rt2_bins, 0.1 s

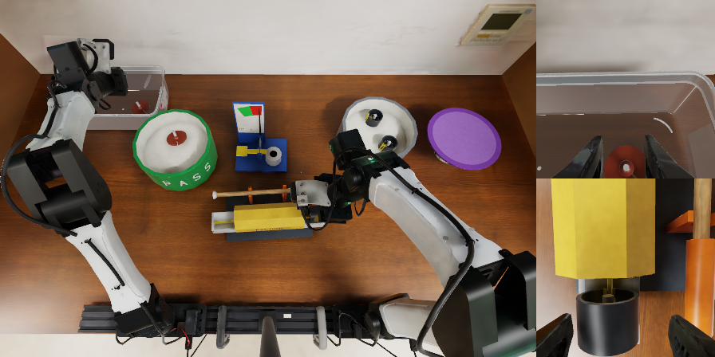R 253 -115 111, 0 34 -94, 100 5 2, 61. L 614 422 160, 80 2 -60, 0 -100 -2, 27. Camera 43 1 785, 39 1 -92, 1 -100 0

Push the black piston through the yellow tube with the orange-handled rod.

0 133 129 142 120 127 127 83 128 128 128 128 128 128 183
